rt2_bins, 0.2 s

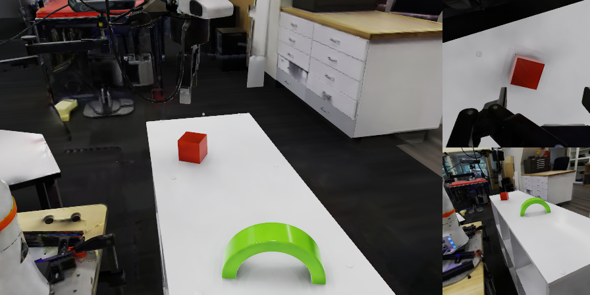R 350 231 148, -6 8 -99, 25 97 6, 89. Camera 282 -507 401, 16 88 -45, 98 -19 0

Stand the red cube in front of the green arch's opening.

0 128 127 121 125 127 119 1
